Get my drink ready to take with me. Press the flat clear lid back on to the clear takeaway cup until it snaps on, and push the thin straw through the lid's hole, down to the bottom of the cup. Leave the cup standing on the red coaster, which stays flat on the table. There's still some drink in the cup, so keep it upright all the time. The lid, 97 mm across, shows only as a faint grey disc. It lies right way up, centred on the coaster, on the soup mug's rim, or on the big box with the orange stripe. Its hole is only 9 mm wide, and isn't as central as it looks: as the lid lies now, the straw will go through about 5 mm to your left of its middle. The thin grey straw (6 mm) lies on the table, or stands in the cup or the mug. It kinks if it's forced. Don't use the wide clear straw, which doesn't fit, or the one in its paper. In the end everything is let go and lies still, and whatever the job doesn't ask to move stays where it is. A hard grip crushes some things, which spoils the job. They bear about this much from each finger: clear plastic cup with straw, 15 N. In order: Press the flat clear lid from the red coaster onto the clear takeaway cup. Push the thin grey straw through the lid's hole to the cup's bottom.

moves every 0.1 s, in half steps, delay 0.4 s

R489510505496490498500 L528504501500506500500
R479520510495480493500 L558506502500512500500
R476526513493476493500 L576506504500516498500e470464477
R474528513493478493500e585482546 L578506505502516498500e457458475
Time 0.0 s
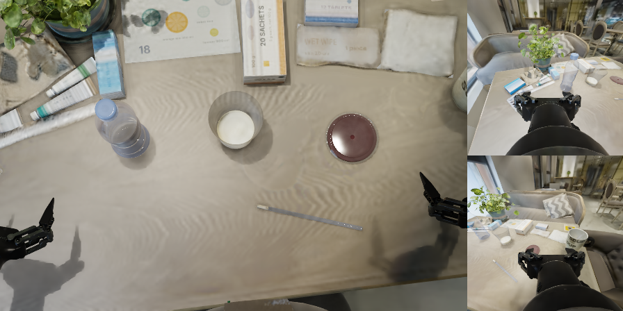C579 R582737295472558576594501534103e594692148 L416742282512560579599500484104e446705140

R476528513493478493500e587474550 L578510501500516500500
R483518504494486495500 L550506500500510500500
R487518507494486495500 L548502503500510500500e464478494
R479522510492480495500 L562506503500514500500e452476495
R476526513493478493500e573476565 L582506501500518498500
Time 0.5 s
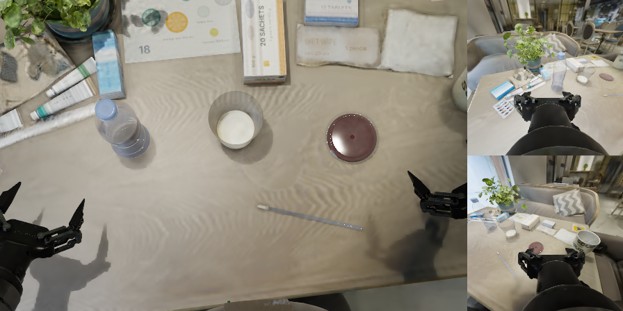C579 R576742298463563568587498549103e608690156 L430744283521559578597500474104e442700137

R487518507496488496500e554470542 L550504500500510498500
R485518504494486495500 L548502503502510500500
R479524506493480493500 L562504507502514500500e465498510
R476524513493476493500 L580504509502516498500e458504517
R487518509494486495500e542472553 L550502506500510500500
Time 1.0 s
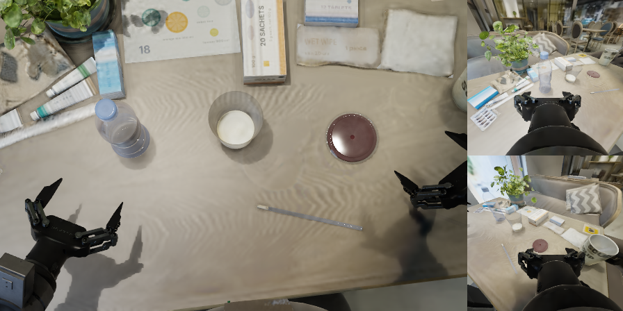C579 R572747300456568558578497562103e622686168 L445745283529559575593499464104e435696137

R489518509494488495500e544466559 L549500508500510498500
R479526506493482493500 L561502513502514500500
R479528512493478491500 L575506514502516498500
R487516509496486496500 L545504509500510498500
R487518511496486496500e530460570 L543506515500510500500
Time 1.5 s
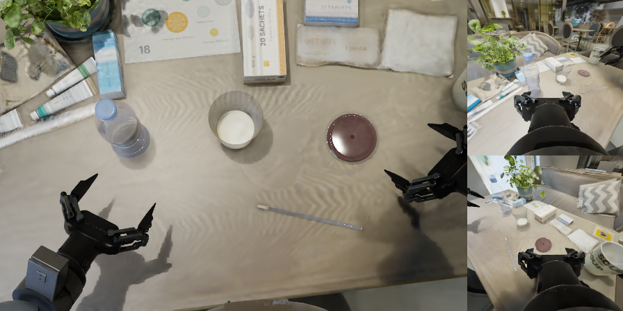C579 R567751302452573548568497573103e633681182 L458747284536559572590499455104e429697139

R477528511492480495500e535448601 L558510523500514500500
R478532516493476491500 L569508528500516500500
R491520511495488493500 L540506519500508500500
R485524512496492496500 L535506528502508500500
R472536513496490498500e489540541 L544514541500510500500e478544568
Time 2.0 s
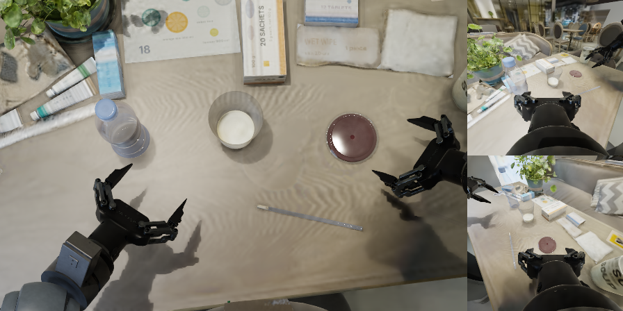C579 R561757304448578536555499583103e641674199 L472748288544558568584500446104e424704147

R470538517496488498500e485552541 L549512546500512500500e479548578
R480532518500494498500 L542516541500508500500
R482526514 L534520534
R487524507 L527520527
R489518507 L522516523500502500500
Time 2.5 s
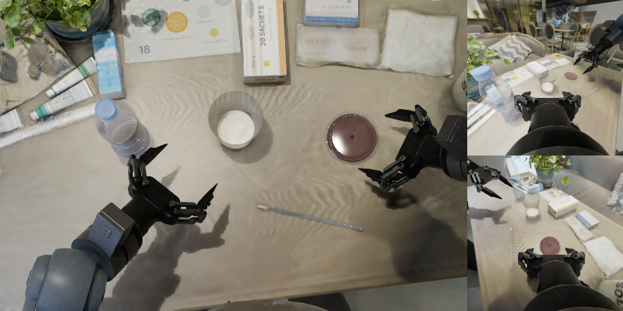C579 R556764306448582525544500590103e643675215 L485749296551558564578500438104e421714160

R495510506e500500514 L513510513
R498504502e504490515 L509510511
L511510511
L509510511
L507510509
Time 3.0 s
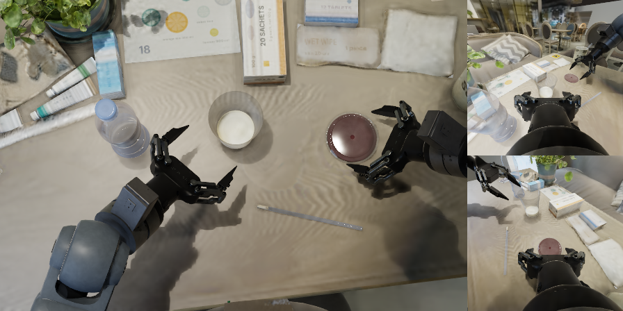C579 R552770309448582525543500590103e640683218 L492753303553557563577500436104e422722171

L507510507
Re505486511 L507508507e494504513
Re505484513 L507508509e494504513
L505508507
L504506502
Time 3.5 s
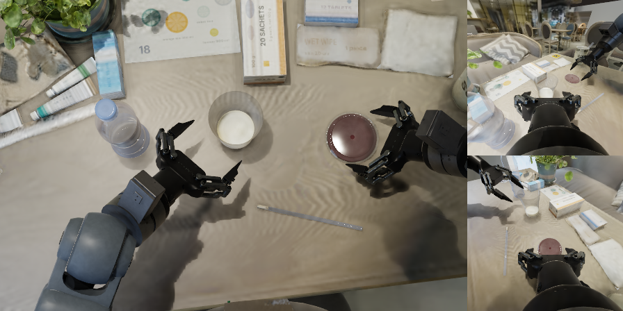C579 R552770309448582525543500590103e641682219 L494755306553557562576500435104e423723174

hold
hold
hold
hold
hold
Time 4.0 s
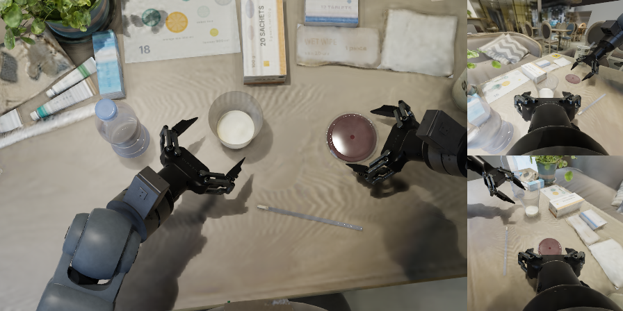C579 R552770309448582525543500590103e641680220 L495756307553557562576500435104e423724176

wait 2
R495508506 L507508509500500500495
R493518509 L516516520500500500495
R493522507 L518518522500500500494
R498518504 L514516520500500500494
R498514504 L510512515500500500494
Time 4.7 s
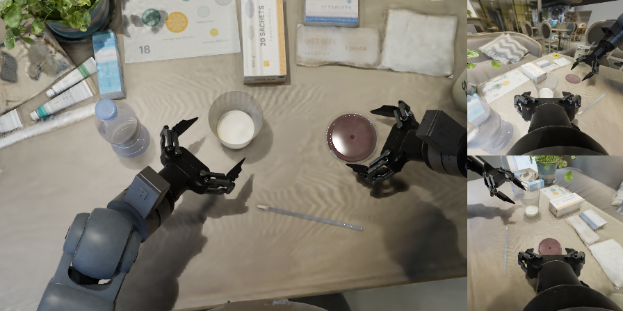C579 R552771309448582525543500590103e641680221 L495756307553557562576500435103e423725176

R498508502 L507508509500500500495
R498504500e503492512 L505506507500500500494
R498504500e505490513 L505506507500502500494
R502506500 L507506509500502498495
R500506500 L507506509
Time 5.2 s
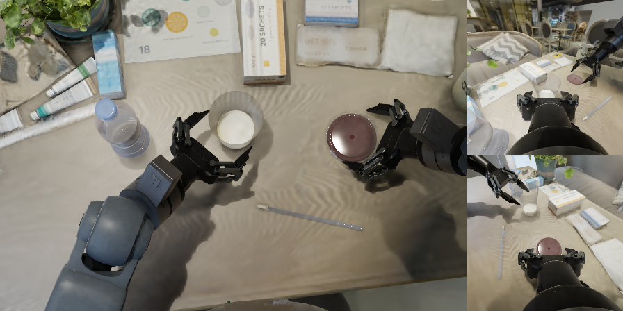C579 R551775311448582525543500590103e639684222 L499760312553558562576500436094e425727181

R500506500 L507506507
R498504500 L508504505
R498504500 L504502502500500500495
L502500500500500500495
R500502500498500500495e503492510 L500498500500500500494
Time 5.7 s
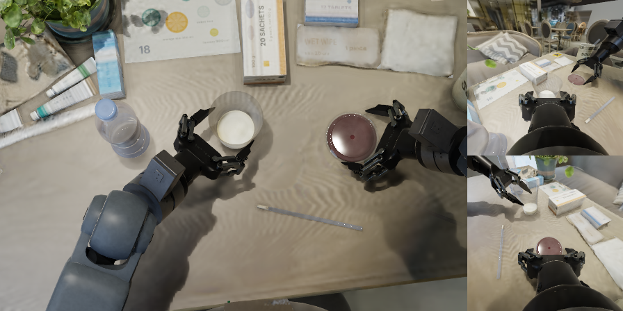C579 R551776311448582525543500590103e640683223 L500761314553557562576500435087e426728183

R500502500498500500495e503492510 L500498500500500500494
R502500502500500500494 L502498500500500500494
R500500500500500500494 L502498500500500500494
R500500500500500500494 L500498500502500500494
R500500500500500500495 L500498500502500500495
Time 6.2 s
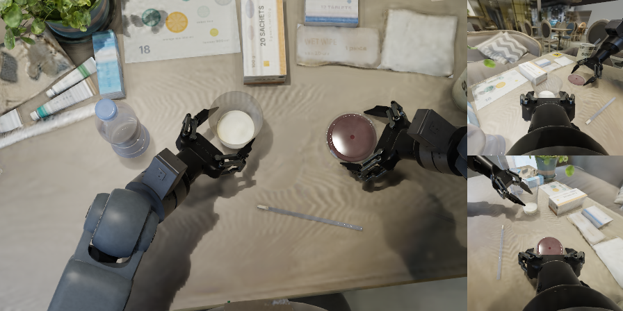C579 R551776310448582524543500590101e640683224 L501762314553558562576499435081e427729183

R498500498500500500495 L500500498500500500495
R498500498500500500495
R500500500500500500507 L500498500500500500507
hold
hold
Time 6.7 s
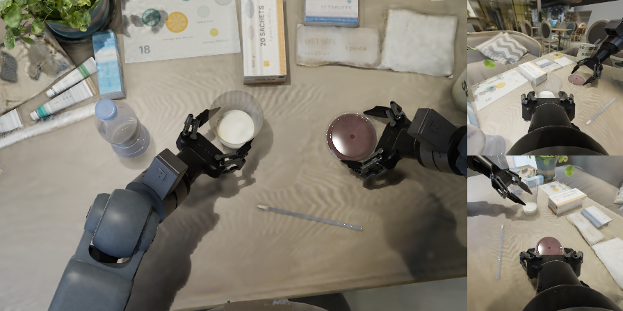C579 R551776311448582525543500590097e640682224 L501762314553557562576500435077e427729183

hold
R496474500500498500500
R494448499500496500500
R465422504502480500500
R441414503502466500500
R427410508502462502500
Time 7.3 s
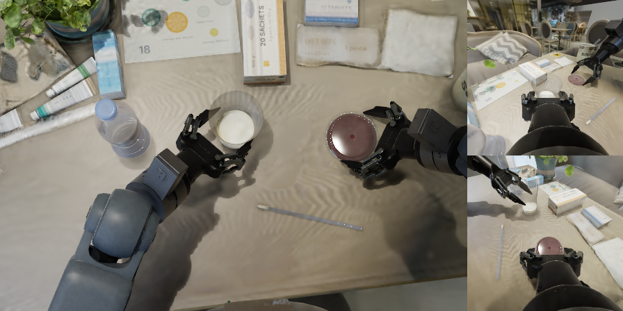C579 R551776310448582524543500590097e640682225 L501762314553557562576500435076e427729183

R427414508502460502500
R427422508502460500500
R428432510502462500500
R430446510502462500500
R434456511502464500500
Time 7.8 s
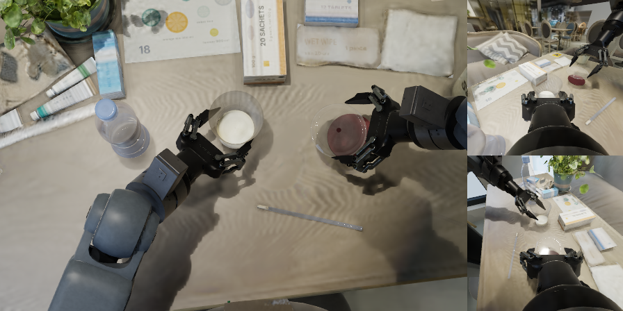C579 R540758310444582511521501598097e638682233 L501762314553557562576500435076e427729183

R459474509502478500500
R457482507502476502500e469494559
R443486504500466500500e455490579
R429488506500460500500
R435496509502462500500
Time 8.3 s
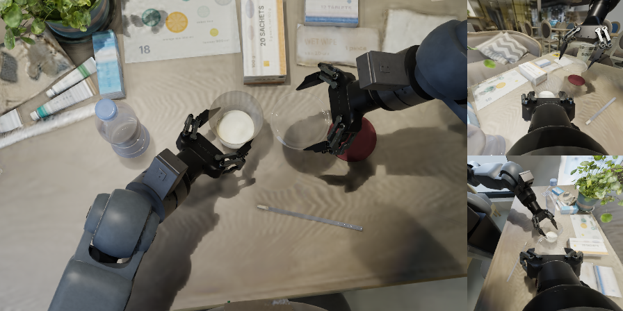C579 R524744310443582493489501599097e630688251 L501762314553557562576500435076e427729183

R463502508500478500500
R469504509500484500500e471472547
R467506506500482498500e470466551
R465504504500480498500
R473504505500484500500
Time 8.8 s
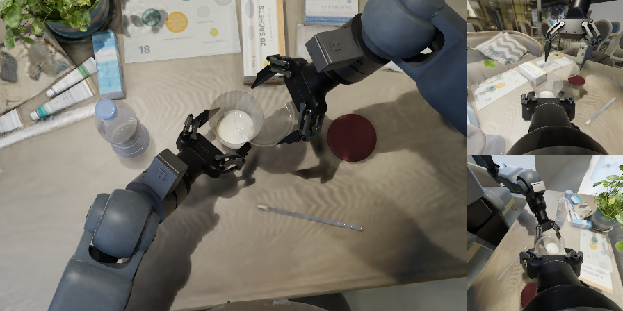C579 R509741310447582476459500591097e617688270 L501762314553557562576500435076e427729183

R481510506500492500500e483478526
R487512505e494470519
R494512503
R494510503500498498500
R492510503
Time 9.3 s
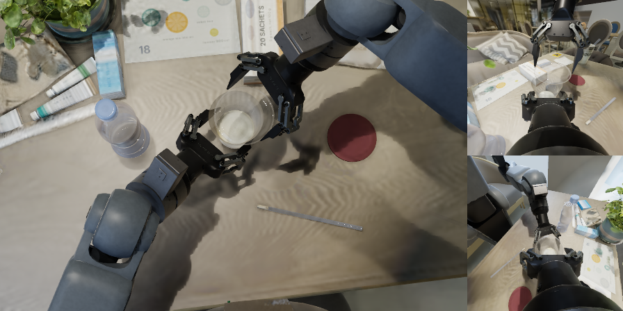C579 R501742311452581468445500584097e609684279 L501762314553557562576500435076e427729183

R492510503e496478514
R492510501e498472514
R498506504502498500500
R500502504
hold
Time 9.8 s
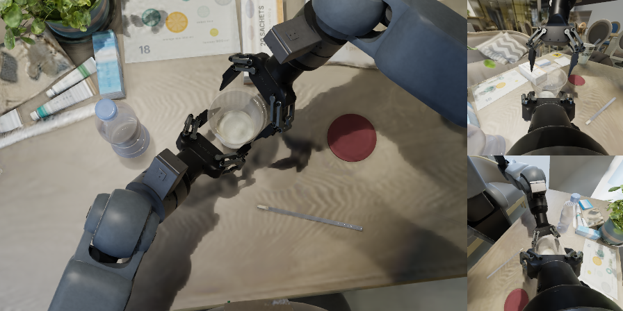C579 R498745311453582467444501583097e607680282 L501762314553557562576500435076e427729183

hold
hold
R502508504500500500505
R503516508
R503520506
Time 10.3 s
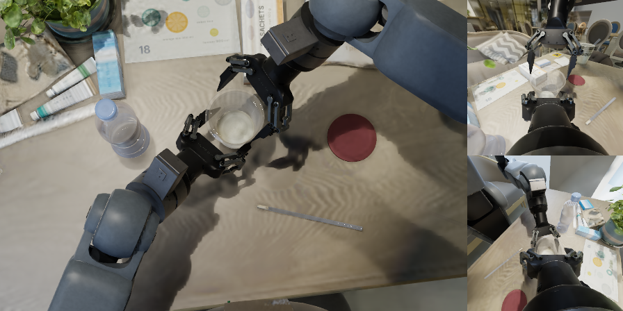C579 R498746311453582467443500582097e607677284 L501762314553557562576500435076e427729183

R502520502e497488506
R500512500e499482508
R504510502
R504512502
R504514502
R504518502
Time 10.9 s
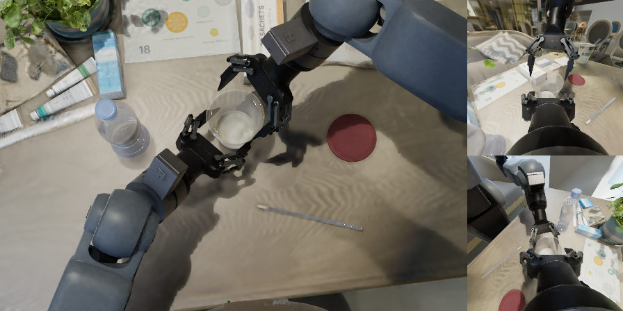C579 R498749312452582467443500582097e607677284 L501762314553558562576500435076e427729183

R506522503e500492504
R506522503e499488506
R506514503
R506512503
R506510503500502498514
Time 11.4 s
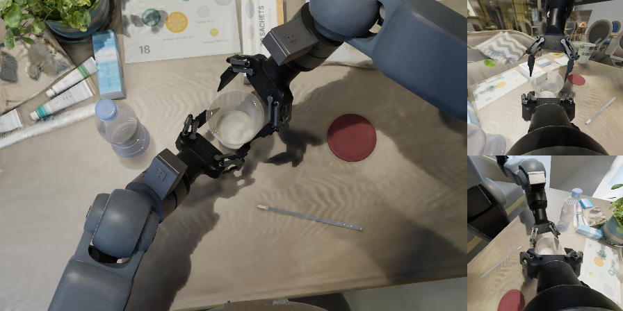C579 R498750312452581467443500582097e607676285 L500762314553558562576500435076e427729183

R506510503500502498507
R504508502500500498505
L498504500
L498504500
L498504500
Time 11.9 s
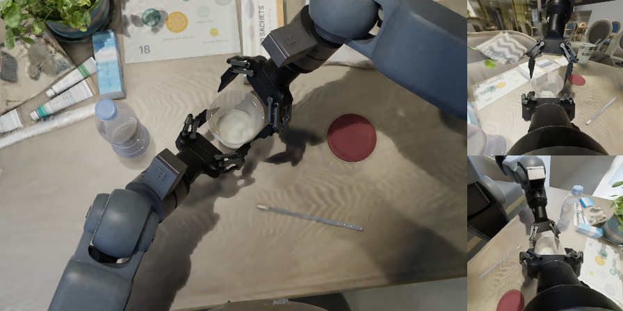C579 R498752312452582467443500582100e607674286 L501762314553557562576500435076e427729183

L498504500
L498504500
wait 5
R508476505
R515452510
R527444495503512494495
R536450470503524488495
R522470466501514492494
R519482458503514492494
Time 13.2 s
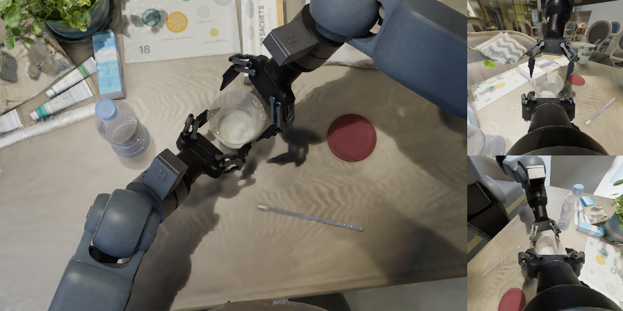C579 R500750313453582467443501582103e607673285 L501762314553557562576500435076e427729183

R530490447504526486494
R523492454503518490494
R518496450501516490494e529482477
R528502445502528484494e532432483
R534512429504530480494
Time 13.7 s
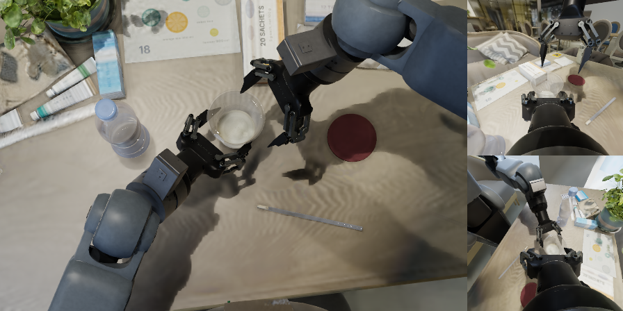C579 R507742307456587477459503591095e617667280 L501762314553557562576500435076e427729183

R534520429506528481494
R531518457504518484494e470348519
R531526457504516484494e464402518 L506480501500502500500
R525536458506526483494 L512462503500504500500
R520530448500518486494 L513458506
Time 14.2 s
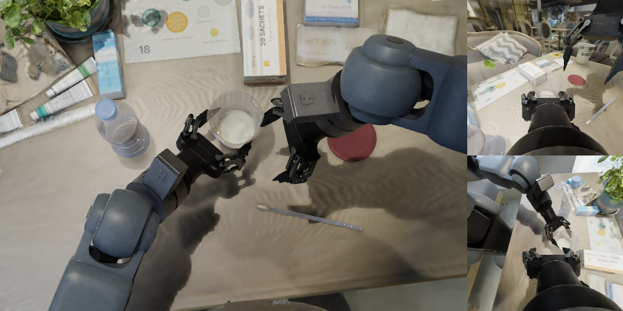C579 R512743294462592488482505598086e623651276 L501762314553557562576500435076e427729183

R515530453499514488494e465478524 L538476506500514500500
R515540459504522486494e458490532 L563488509498526502500
R515540451502518486494 L561492515500524504500e383460644
R509544457499514490494 L555498516501524506500e439472618
R503552470501516492494e447522540 L569498510500528502500
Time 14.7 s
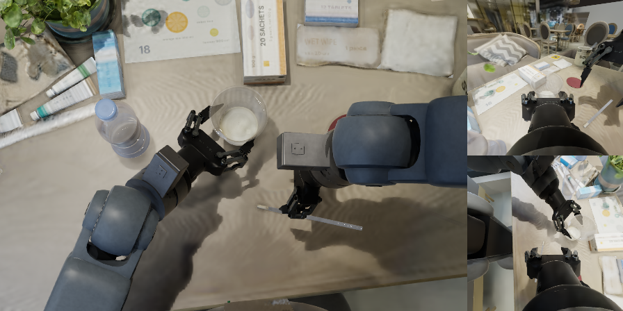C579 R517750284472596497502504600077e615630281 L504757314556556561574499433076e424728188

R499552472501514492494e435514543 L565498513500526500500
R499544488501506494494 L565498511500526500500
R494540503498502498494 L570500506500528500500
R492534515500500498494e453494521 L566498505500526500500e509486582
R497520510500500500494e448472518 L565500497500524500500e510484576
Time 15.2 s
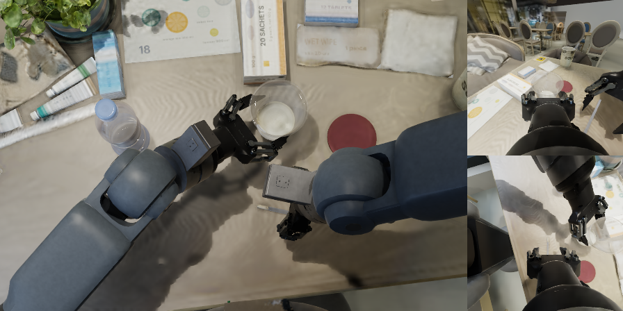C579 R519761276481598504519500598068e604632289 L520756316568558546557500418076e409723214

R503506506500500498494 L568500489502526500500
R506502505500500498494 L564498485500524500500
R502500502500500500494e467472506 L556500486500522500500
R502500502502500500494e459464505 L550502485500520500500
R506500505502500498494 L544502485500516500500
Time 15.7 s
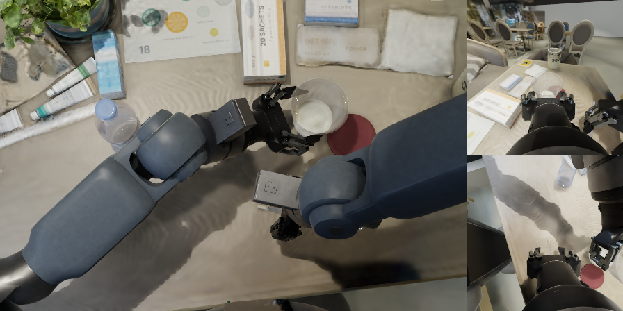C579 R517768276483598503520501598059e593632295 L537755316576558529536500407076e412722233

R502502498500500500494 L536500488500514500500
R498500498500500500494e470476503 L521500492500508500500e501484528
R498500500500500500494e461470504 L512508497500504500500e495484524
R502500502500500500494 L508514499502504500500
R504500500500502500494 L508516497
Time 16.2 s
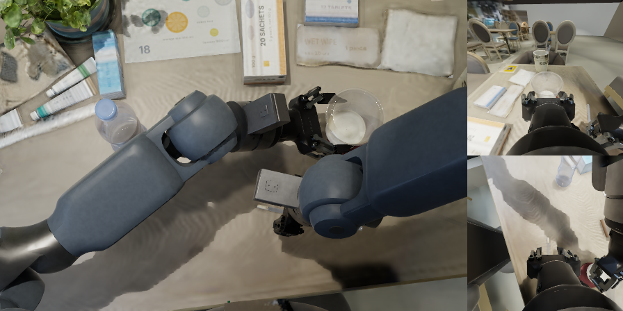C579 R518768277483599504520500598050e588627296 L550756312580558515519499402076e418720244

R500500502500500500494 L510512497500504500500
R500500500500500500494e480484502 L510510497
R500500500500500500494e480486502 L506506499
R502500502500500500494 L502504500e492488513
R500500500500500500494 L502506500e490488513
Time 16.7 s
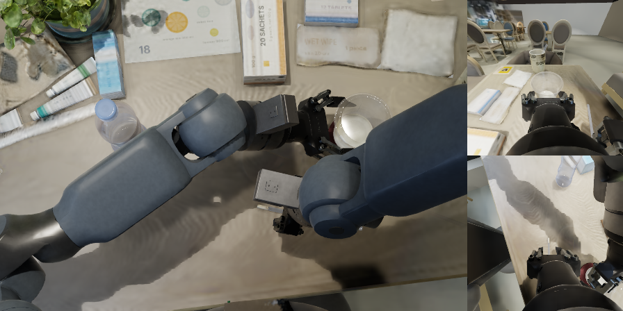C579 R518768276483598503520500598041e585625297 L554758310581558512515500401076e419718248

R500500502500500500494 L498512502
L500508500
hold
hold
hold
